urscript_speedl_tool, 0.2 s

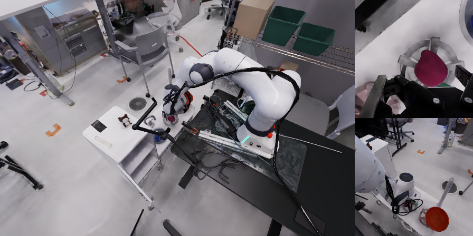R -51 1124 801, 1 100 -6, -95 -1 -32, 88. Camera 1172, 0 81 58, 100 0 0

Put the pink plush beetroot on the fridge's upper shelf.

speedl(in_tool([-0.003, 0.001, 0.000, 0.00, 0.00, 0.00]), a=5)
rq_move(0)
